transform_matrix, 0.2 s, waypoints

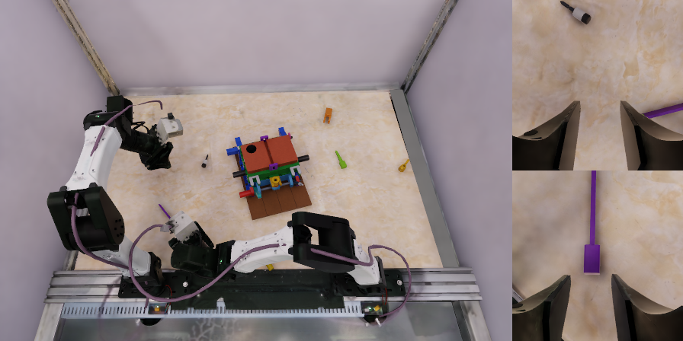R 114 209 54, 64 58 -51, 67 -74 0, 40. L 334 274 158, 26 -54 -80, -91 -42 0, 39. Camera -159 -17 945, 49 3 -87, 0 -100 -3
right matrix: 0.377 0.669 0.641 0.114 0.337 -0.743 0.578 0.209 0.863 -0.001 -0.506 0.054; gripper: 0.040
left matrix: 0.336 -0.906 0.256 0.334 -0.728 -0.422 -0.540 0.274 0.598 -0.005 -0.802 0.158; gripper: 0.039

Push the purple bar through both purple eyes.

right matrix: 0.358 0.657 0.663 0.126 0.303 -0.753 0.584 0.221 0.883 -0.009 -0.469 0.030; gripper: 0.039
left matrix: 0.331 -0.907 0.260 0.333 -0.725 -0.421 -0.545 0.275 0.604 -0.009 -0.797 0.158; gripper: 0.040
